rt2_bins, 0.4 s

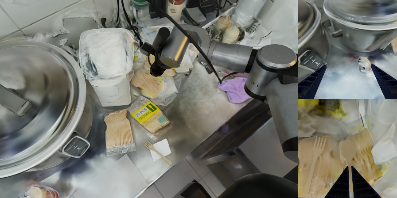R 542 -312 34, 38 -1 -92, 30 -94 13, 9. L 348 418 261, 76 -31 -57, -38 -92 -1, 103. Camera 200 0 775, 31 -24 -92, -61 -80 0

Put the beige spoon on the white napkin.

0 128 129 130 129 128 129 246 128 128 128 128 128 128 0
